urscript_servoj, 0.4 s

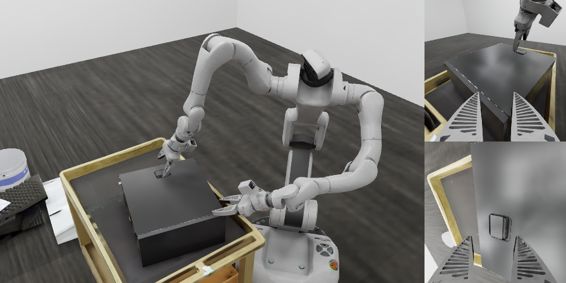R joints 100 -25 137 -128 1 -2 22, 191 -651 236, -16 -48 -86, 76 50 -42, 89. L joints 8 8 60 -84 -16 29 -52, 394 -330 230, -18 -85 -49, -98 20 0, 66. Base. Head -53 44. Camera 1518 -106 1347, -81 -18 -56, -22 98 0
servoj([1.7521, -0.4377, 2.3962, -2.2279, 0.0258, -0.0375, 0.3912]) # right
rq_move(66) # right
servoj([0.1464, 0.1389, 1.0433, -1.4583, -0.2798, 0.5119, -0.9040]) # left
rq_move(115) # left
set_base([0.000, 0.000, 0.0000])
set_head([-0.9207, 0.7740])

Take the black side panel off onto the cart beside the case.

servoj([1.7426, -0.4473, 2.3995, -2.2137, 0.0209, -0.0347, 0.3901]) # right
rq_move(97) # right
servoj([0.1524, 0.1419, 1.0437, -1.4547, -0.2794, 0.5066, -0.9003]) # left
rq_move(165) # left
